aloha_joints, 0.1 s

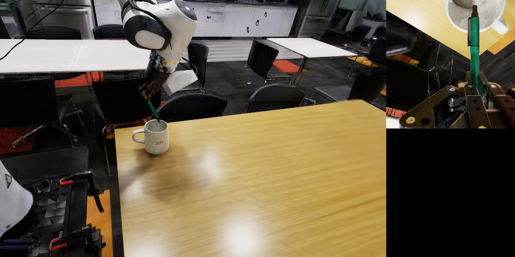R joints -1 4 16 -130 29 120 -128, 441 215 204, -24 39 -89, -83 -56 -2, 10. Camera 325 -471 579, 33 74 -59, 93 -36 9
[-0.022, 0.068, 0.283, -2.266, 0.503, 2.102, -2.233, 0.11]

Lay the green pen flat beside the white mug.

[-0.020, 0.079, 0.285, -2.254, 0.495, 2.090, -2.199, 0.00]
